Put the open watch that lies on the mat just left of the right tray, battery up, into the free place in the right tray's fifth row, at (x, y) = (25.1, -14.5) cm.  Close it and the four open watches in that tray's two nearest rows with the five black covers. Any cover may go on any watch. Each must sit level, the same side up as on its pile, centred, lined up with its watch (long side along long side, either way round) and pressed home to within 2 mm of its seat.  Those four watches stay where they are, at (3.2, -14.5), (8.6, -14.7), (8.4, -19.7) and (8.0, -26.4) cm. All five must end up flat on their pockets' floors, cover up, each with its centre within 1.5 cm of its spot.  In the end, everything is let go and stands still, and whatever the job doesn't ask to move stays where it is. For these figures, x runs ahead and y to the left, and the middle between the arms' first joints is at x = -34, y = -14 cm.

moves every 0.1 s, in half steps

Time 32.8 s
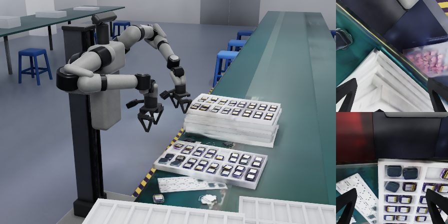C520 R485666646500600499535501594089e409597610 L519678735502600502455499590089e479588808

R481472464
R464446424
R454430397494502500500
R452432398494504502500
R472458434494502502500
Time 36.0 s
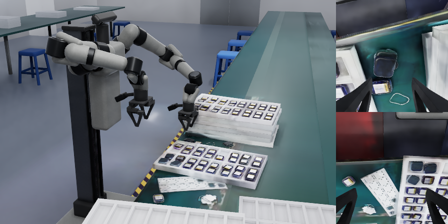C520 R476652628500600499535501594089e402572616 L528693709501600502553498585050e500613782

L511514471496534501500
L503510478498522501500
L498512488499508503500
L500514494
L501514497
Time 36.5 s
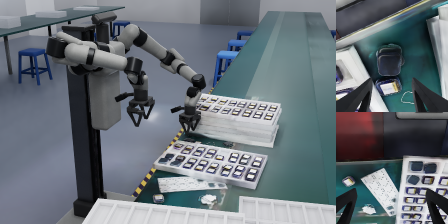C520 R476652628500600499535501594089e402572616 L530696706501600501564498577050e502617776

L497512497
L498510494
L501512496
L499512496
L499508496
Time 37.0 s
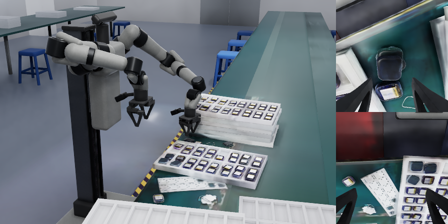C520 R476652628500600499535501594089e402572616 L530699706501600501564499577050e501619776

L499502496
hold
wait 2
L499510496
L499520496
L495524498500498500500
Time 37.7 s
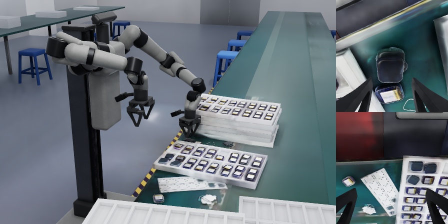C520 R476652628500600499535501594089e402572616 L529701706501600501564499577050e501621775

L494520496
L497510497
L500508494
L503508497
L501512497
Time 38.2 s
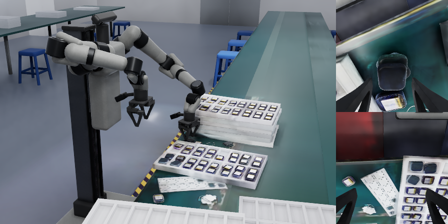C520 R476652628500600499535501594089e402572616 L529704705501600501564499577050e501623774

L499512498
L499508498
L501506497
L503506497
L501504497
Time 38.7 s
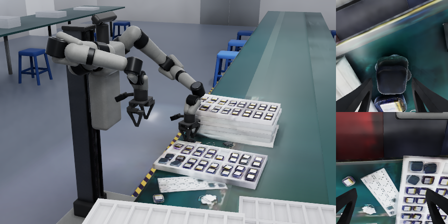C520 R476652628500600499535501594089e402572616 L529706705501600501564499577050e500625774

hold
hold
hold
L501500497498498501483
L500500500498498501483
L500500500500498500491
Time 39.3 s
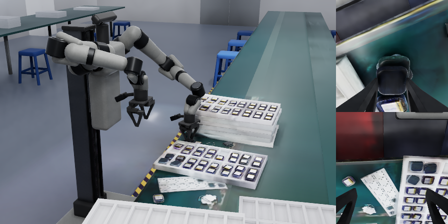C520 R476652628500600499535501594089e402572616 L529706705501600500563499577035e500624774

hold
hold
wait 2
L500468500500490500500
L499436498500480500500
L504422499501472497500
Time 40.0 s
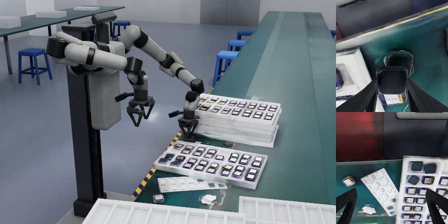C520 R476652628500600499535501594089e402572616 L528699703499600499554501584035e501621776

L504428494503464497500
L491452493504462499500
L485468488502464499500
L483484487502464499500
L484490486502462499500
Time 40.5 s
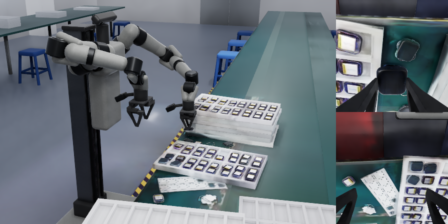C520 R476652628500600499535501594089e402572616 L527688699502600499526501597035e500614781

L482496485501462502500
L478502487501462504500
L478504487503462503500
L479502484503464501500e502496493
L478502480501464502500e504494488
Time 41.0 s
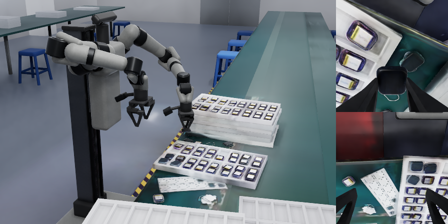C520 R476652628500600499535501594089e402572616 L523689696501600501485499599035e500615781

L480496475498464501500
L485492469497464499500
L482496473500464500500
L474500475501464502500
L474500475499464503500e509500471
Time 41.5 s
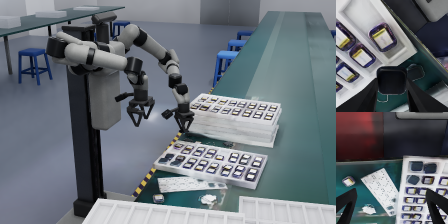C520 R476652628500600499535501594089e402572616 L521688690501600500451501587035e500618777

L476500475501466502500e511496466
L485496471499466498500
L492496471497462497500
L483502476500462500500
L479508478501464502500e507504455
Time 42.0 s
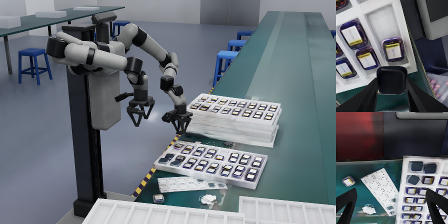C520 R476652628500600499535501594089e402572616 L517688684502600500424502565035e502620769

L480514480501464502500e507504455
L493506488500480500500
L500504489
L502512495
L501514497
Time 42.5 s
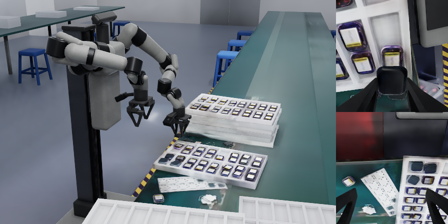C520 R476652628500600499535501594089e402572616 L516691683501600501416501554035e502621764

L496512495
L498512494
L498512494
L499514496e501496496
L499508496e502494495
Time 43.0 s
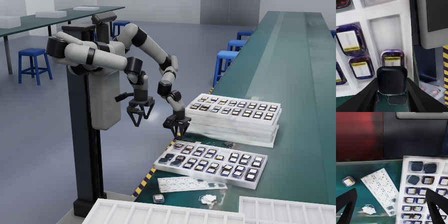C520 R476652628500600499535501594089e402572616 L515694683501600500416500554035e502622763

L497504499
L501498496
L501498496
L501498496
L501500496
L499500496
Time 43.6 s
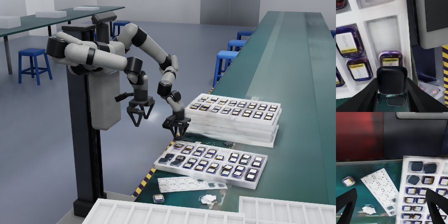C520 R476652628500600499535501594089e402572616 L515694682500600500416500555035e502622763

hold
hold
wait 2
L500516500
L502528499
L502532499
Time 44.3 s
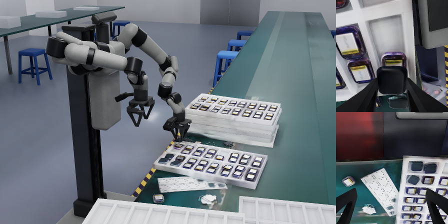C520 R476652628500600499535501594089e402572616 L516697682501600500416501555035e502623762

L498526501
L497518499
L499514498
L499514498
L499512498
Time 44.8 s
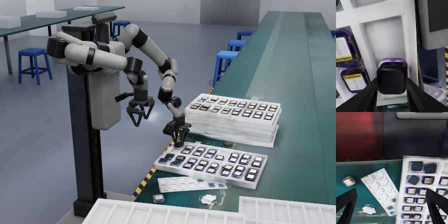C520 R476652628500600499535501594089e402572616 L516701682501600500416501555035e501626762

L498512501
L500508500
L501510502
L501512502
L501508502
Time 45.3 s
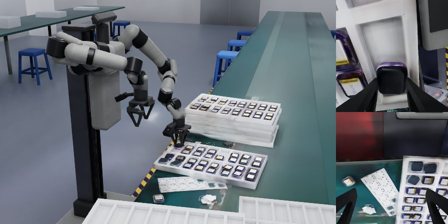C520 R476652628500600499535501594089e402572616 L516703682501600500416501555035e501627762

hold
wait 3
L499500498500500500507
L499498498500500500507
L504480501500498500505
L508464505500494500500
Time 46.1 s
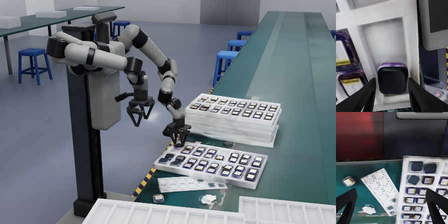C520 R476652628500600499535501594089e402572616 L516702682502600500417501555041e501627762

L530460519500488500511
L551466535501484502511
L544480533501488502506
L540490534503492501500
L546494534501492504500
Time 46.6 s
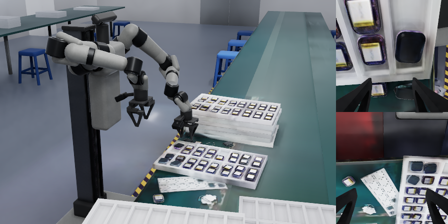C520 R476652628500600499535501594089e402572616 L526695687503600499412503548051e502622766

L557494539501488504500
L538500533503490501500
L522506526501494504500
L525506521499492504500
L531506527501490502500
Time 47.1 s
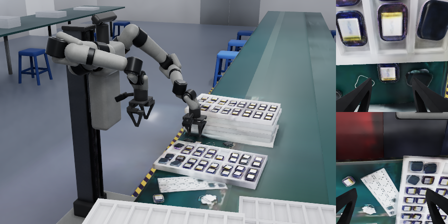C520 R476652628500600499535501594089e402572616 L536695693502600499409503542051e502622769

L526508525503492501500
L514506516
L507508508
L502512506
L502514506
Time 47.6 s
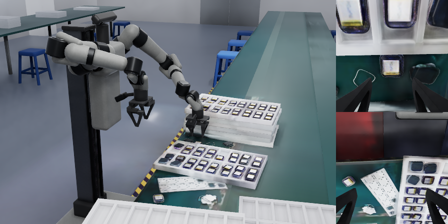C520 R476652628500600499535501594089e402572616 L539697696502600501408501540051e502622770

L503512503
L504510501
L504508499
L502510499
L504506499
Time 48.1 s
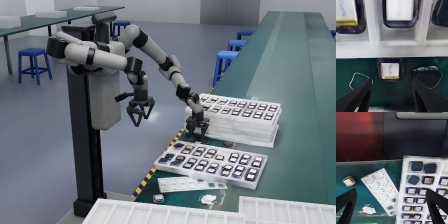C520 R476652628500600499535501594089e402572616 L539700696501600501408500540051e501624769

L502502499
L504498499
L504496499
L504496499
hold
hold
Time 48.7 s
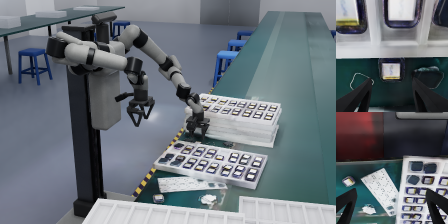C520 R476652628500600499535501594089e402572616 L539700696501600501408501540051e501624769

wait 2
L498510501
L497520499500498500500
L497524499
L497520499
L502510499
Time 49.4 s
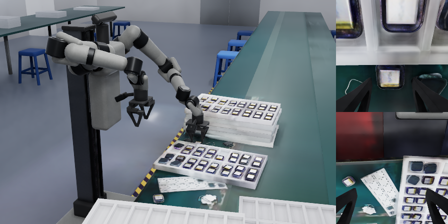C520 R476652628500600499535501594089e402572616 L539704696501600501408500539051e500626769

L502506499
L504508499
L502512499
L502512499
L502508499
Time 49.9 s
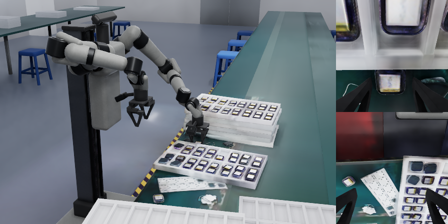C520 R476652628500600499535501594089e402572616 L539706696501600501408500539051e500627768

L502504499
L502504499
L502504499
hold
hold
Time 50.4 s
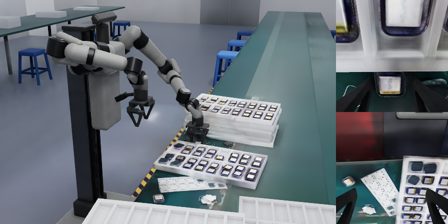C520 R476652628500600499535501594089e402572616 L539707696501600500408500539051e500628768

hold
L502500499500500500479
L502500499500498500479
L502500499500498500489
L500500500500500500495
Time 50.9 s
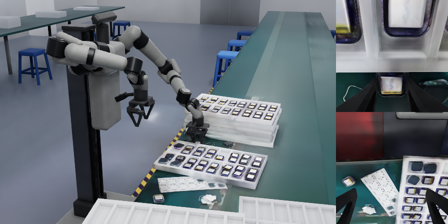C520 R476652628500600499535501594089e402572616 L539707695501600500408501539036e500627767

L501500502500500500495
L501500502500500500495
L504468499499500498505
L506436494498500494500
L523422475497500492500
L537428461497502491500
L539454450497502492500
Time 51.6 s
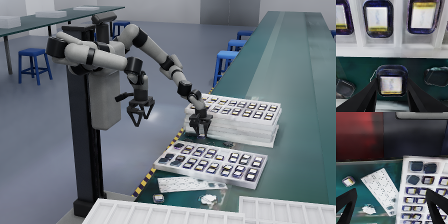C520 R476652628500600499535501594089e402572616 L545694690508600497408508539036e503623765

L540472445498502494500
L532482452498502494500
L532484448498502494500
L539490443498502494500
L533490450498502494500
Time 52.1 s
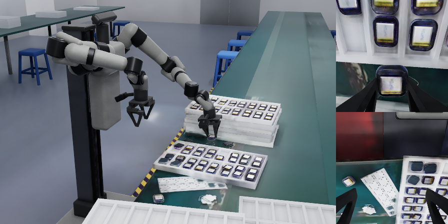C520 R476652628500600499535501594089e402572616 L555691678513599496409514538036e504622753

L531492444495504493500
L537496444497502492500
L535498451497502492500
L523500453495504493500
L522500460495502493500
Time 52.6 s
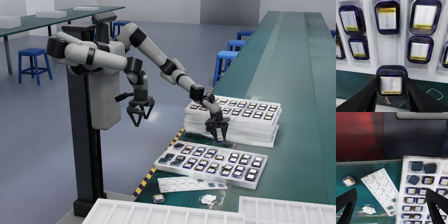C520 R476652628500600499535501594089e402572616 L565690667520598493410521539036e503622741

L519504470
L512504474499502496500
L506500481
L500506489
L501512496
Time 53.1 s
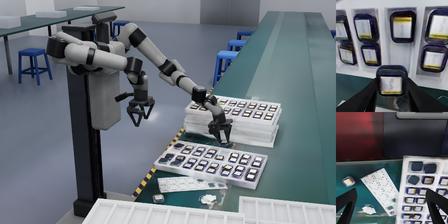C520 R476652628500600499535501594089e402572616 L567691663523597493411524539036e502622735

L499516498
L499514496
L501510496
L500508494
L498510494
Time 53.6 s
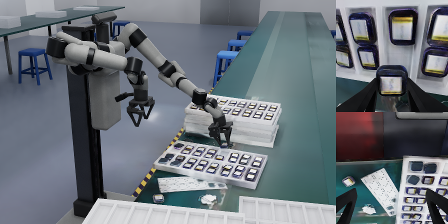C520 R476652628500600499535501594089e402572616 L568694663523597493411524539036e502623734

L499506496
hold
hold
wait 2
L499510498
L499520498
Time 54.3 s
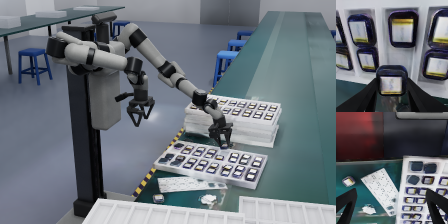C520 R476652628500600499535501594089e402572616 L568696663523597492411524539036e501624733

L497524499
L496520499
L497512497
L499510496
L497512499
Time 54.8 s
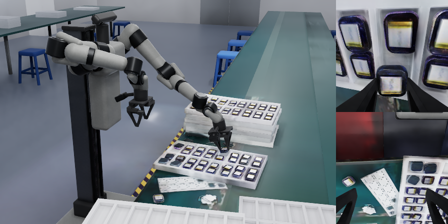C520 R476652628500600499535501594089e402572616 L568700663523597492411524539036e501625731

L497512499
L498512501
L499510498
L499506498
hold
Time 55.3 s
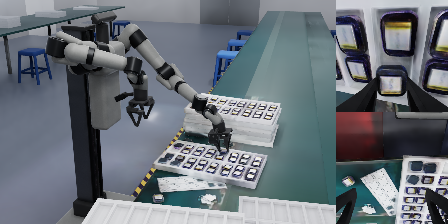C520 R476652628500600499535501594089e402572616 L568702663523597493411524539036e500626730

hold
hold
L497500499500502500514
L497500499500502500507
L500486506506508500500
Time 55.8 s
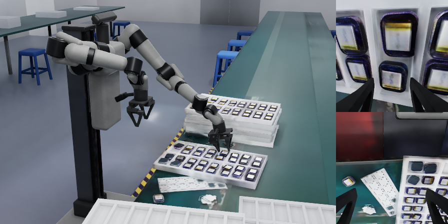C520 R476652628500600499535501594089e402572616 L568702663522597493411524540044e500625731

L502468510513514500500
L510464539521524499507
L522462560523528498507
L519482553516514498505
L517494560515510499500
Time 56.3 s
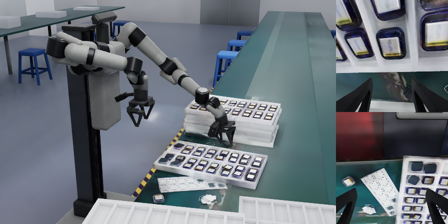C520 R476652628500600499535501594089e402572616 L571695671524597502420519557049e504620738

L512494564517520500500
L514494569520520501500
L525494580521516499500
L521496575519518500500
L516500569517518500500
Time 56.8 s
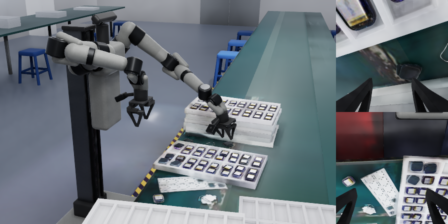C520 R476652628500600499535501594089e402572616 L574695686525596511432510572049e506616746

L516502562519516500500
L510504552518516498500
L507504538515514499500
L509504537513510500500
L508502527508506499500
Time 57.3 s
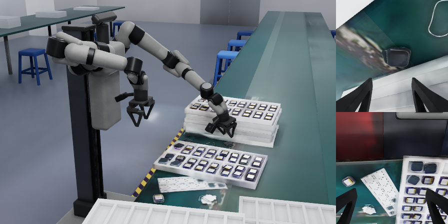C520 R476652628500600499535501594089e402572616 L576696695528594518441502581049e506614750

L505508519506502500500
L501514515
L500514511
L498512501
L498514501
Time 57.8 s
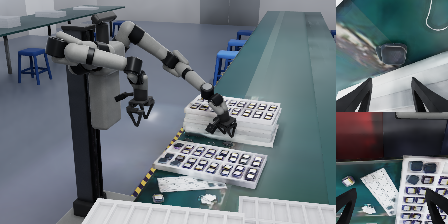C520 R476652628500600499535501594089e402572616 L578697697528594520442500581049e506615750

L499514503
L499512503
L498508501
L498504501
hold
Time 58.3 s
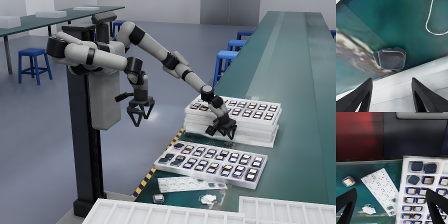C520 R476652628500600499535501594089e402572616 L577700698528594520442500581049e506616750

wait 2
L498514501
L497522499
L496526499
L496520499
L499508498
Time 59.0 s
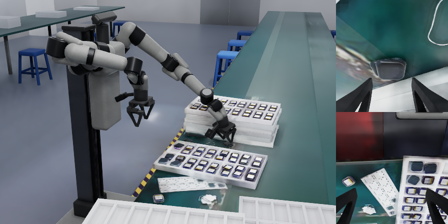C520 R476652628500600499535501594089e402572616 L577704698528594521442500581049e505618748

L502508499
L502508499
L499510498
L500512500
L500508500
